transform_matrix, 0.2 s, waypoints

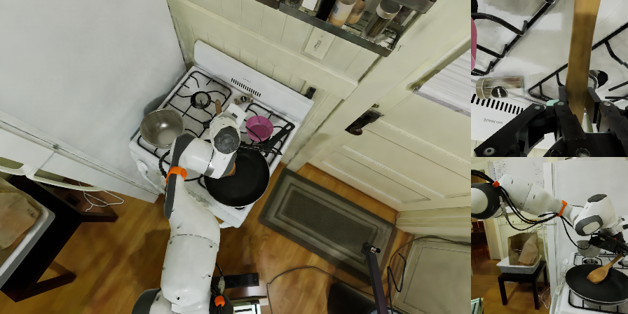R 830 -151 146, 59 5 -80, -4 100 4, 24. Camera 412 -168 976, 29 -3 -96, -10 -100 0
matrix: -0.804 -0.040 0.593 0.830 -0.011 0.999 0.053 -0.151 -0.595 0.036 -0.803 0.146; gripper: 0.024

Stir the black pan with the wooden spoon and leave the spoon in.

matrix: -0.821 -0.022 0.570 0.778 -0.009 1.000 0.026 -0.140 -0.571 0.016 -0.821 0.144; gripper: 0.000
